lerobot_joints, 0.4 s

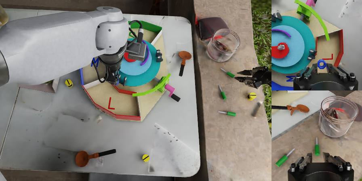R joints -117 -21 53 75 72 -3 -46, 541 -429 42, 42 48 -77, 76 -65 1, 28. L joints 97 82 -65 -97 -80 31 52, 442 56 170, 2 3 -100, -99 11 -1, 23. Camera 122 -27 896, 37 1 -93, 4 -100 0
{"right_j1.pos": -117.4, "right_j2.pos": -20.9, "right_j3.pos": 53.3, "right_j4.pos": 74.5, "right_j5.pos": 71.8, "right_j6.pos": -2.7, "right_j7.pos": -46.1, "right_grip.pos": 31, "left_j1.pos": 96.7, "left_j2.pos": 81.9, "left_j3.pos": -64.9, "left_j4.pos": -96.8, "left_j5.pos": -79.6, "left_j6.pos": 30.5, "left_j7.pos": 52.3, "left_grip.pos": 26}

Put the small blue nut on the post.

{"right_j1.pos": -117.4, "right_j2.pos": -20.9, "right_j3.pos": 53.3, "right_j4.pos": 74.5, "right_j5.pos": 71.8, "right_j6.pos": -2.7, "right_j7.pos": -46.1, "right_grip.pos": 30, "left_j1.pos": 97.8, "left_j2.pos": 82.4, "left_j3.pos": -65.7, "left_j4.pos": -94.2, "left_j5.pos": -78.7, "left_j6.pos": 30.7, "left_j7.pos": 53.6, "left_grip.pos": 0}
